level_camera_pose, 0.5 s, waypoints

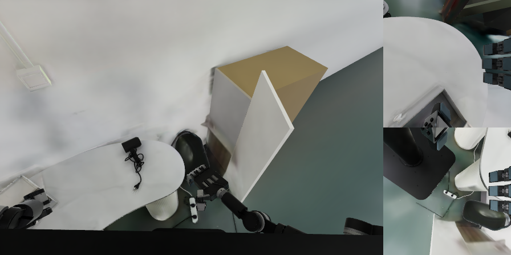R 57 892 302, 11 95 -30, -7 -30 -95, 114, tips -112 -40 144, -161 -173 131, -137 -196 130, -109 -214 123. L -838 934 109, 1 100 3, -40 3 -92, 101, tips -112 46 142, -149 161 135, -123 181 135, -97 200 127. Base. Camera 1060, 1 77 64, 100 -2 0
R514723325511595470493470405114t500500500i500500500m500500500r500500500 L290733277501600503460503408101t500500500i500500500m500500500r500500500 B500500500

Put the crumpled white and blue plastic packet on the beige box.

R514723325510595470494470405114 L290733277501600503460503408100t501500500 B520495472
